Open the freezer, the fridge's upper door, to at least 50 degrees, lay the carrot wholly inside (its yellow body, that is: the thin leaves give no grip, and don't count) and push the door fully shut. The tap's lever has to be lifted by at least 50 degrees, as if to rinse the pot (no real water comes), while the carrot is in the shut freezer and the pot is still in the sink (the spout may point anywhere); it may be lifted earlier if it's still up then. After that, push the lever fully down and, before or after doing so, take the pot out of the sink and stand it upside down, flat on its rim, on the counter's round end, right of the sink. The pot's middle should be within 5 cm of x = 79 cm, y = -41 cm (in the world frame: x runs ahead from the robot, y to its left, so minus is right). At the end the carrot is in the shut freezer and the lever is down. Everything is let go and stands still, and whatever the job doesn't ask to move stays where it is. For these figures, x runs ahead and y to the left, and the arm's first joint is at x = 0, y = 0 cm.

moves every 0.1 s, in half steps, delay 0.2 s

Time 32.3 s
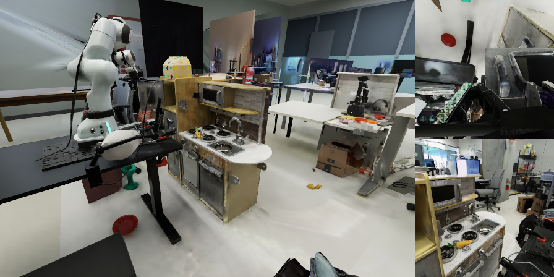C523 R360568657532591472564501577061e364462567

hold
R482460509
R466418521
R463390518501484504500
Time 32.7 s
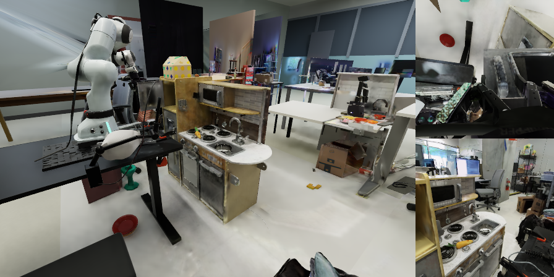C523 R360568657532591473563500577061e363462567

R467378509503470510500
R480386493503460512500
R492396477502456514500
R513420462500454516500
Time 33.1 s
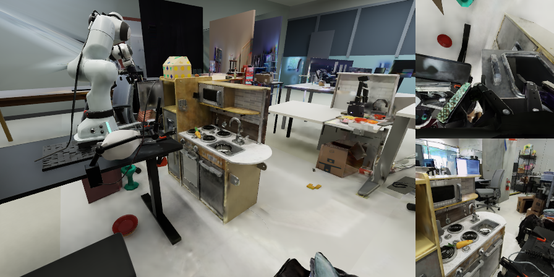C523 R356555661533592480555498584061e362458563

R525440454501452518500
R549468444500454516500
R566488437500456515500
R559502441499466511500
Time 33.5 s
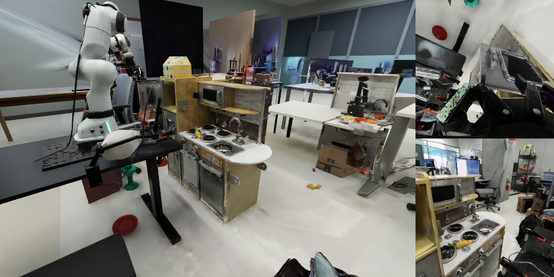C523 R358542659531595490532499595061e363449552

R561510440498466509500
R559512441499466511500
R554510446499468511500
R562508446499468511500
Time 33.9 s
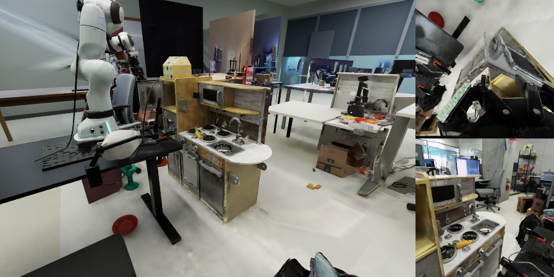C523 R368542653529596496512501599061e364442541

R567506447499466511500
R561506451499468511500
R566506452501466510500
R568508451501466510500
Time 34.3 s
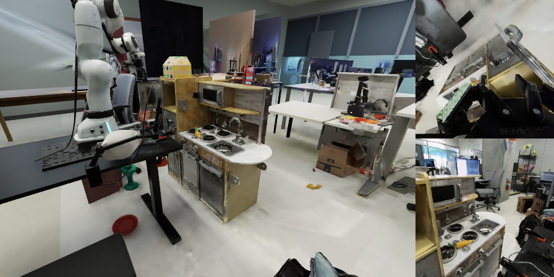C523 R379544646526597500494502600061e363439533

R561506457501468510500
R565510456501468510500
R566514460501464510500
R559514466503468510500
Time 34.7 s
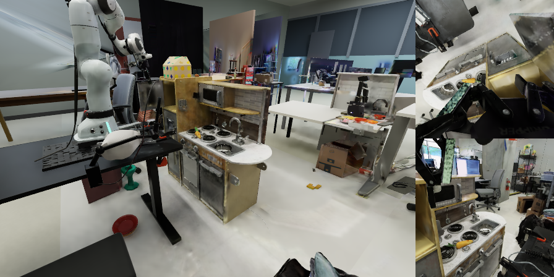C523 R390547639522597503476503597061e362437527

R562520467503468510500
R564524467500466508500
R560526470500468508500
R561532473500468506500
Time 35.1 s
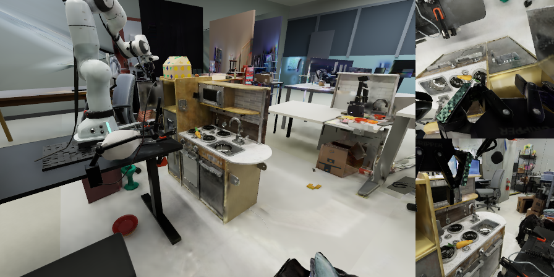C523 R400551633519598506458502591061e362436524

R562538477502466506500
R561544480502466506500
R564554483502466506500
R565560487500466506500
